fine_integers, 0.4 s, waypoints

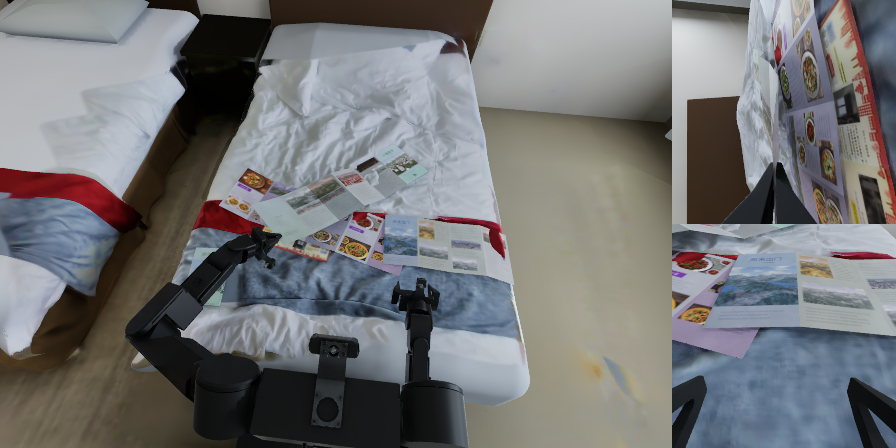R 436 -243 54, 92 -2 -40, -1 -100 1, 99. L 547 229 109, 65 -70 -31, -23 21 -95, 1. Camera -101 -2 1152, 57 3 -82, 9 -100 3
43620,-24297,5447,26178,-93,17099,9938,54744,22946,10913,-8550,20910,-15265,115

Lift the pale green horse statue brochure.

43404,-23991,6493,26114,839,17454,9937,54855,22652,11858,-8347,20525,-15625,0
